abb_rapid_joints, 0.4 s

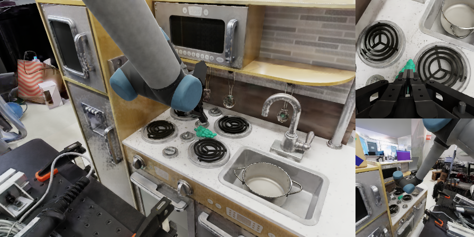R joints -180 -37 97 -171 -109 60, 711 54 98, 34 -32 -89, -87 -47 -16, 1. Camera 200 -308 507, 62 56 -55, 65 -76 -5
MoveAbsJ [-180.2,-37.4,97.2,-170.6,-108.6,59.9], vmax, fine, tool0;
g_MoveTo 1.3;

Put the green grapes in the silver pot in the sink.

MoveAbsJ [-181.3,-38.7,95.9,-164.3,-103.4,67.7], vmax, fine, tool0;
g_MoveTo 50.1;
